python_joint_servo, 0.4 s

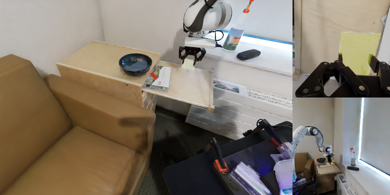R joints -6 40 1 -106 -3 147 25, 638 -59 55, 2 -1 -100, 51 86 0, 60. Camera 54 430 466, 67 -28 -69, -34 -94 5
arm.servo_j([-0.113, 0.703, 0.025, -1.854, -0.049, 2.572, 0.442])
arm.gripper.move(0.060)

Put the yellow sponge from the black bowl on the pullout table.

arm.servo_j([-0.138, 0.799, 0.011, -1.868, -0.055, 2.689, 0.412])
arm.gripper.move(0.019)
